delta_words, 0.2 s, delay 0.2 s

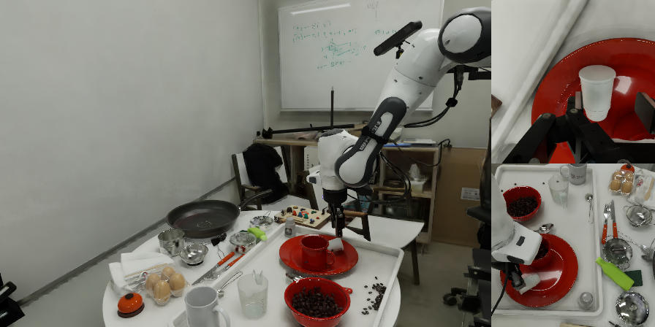R 278 511 989, 8 99 8, -3 8 -100, 56. Camera 607, -1 26 97, 100 5 0

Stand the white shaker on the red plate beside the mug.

R left 9 away 2 tipaway 1 ccw 3 tipleft 1 close 1
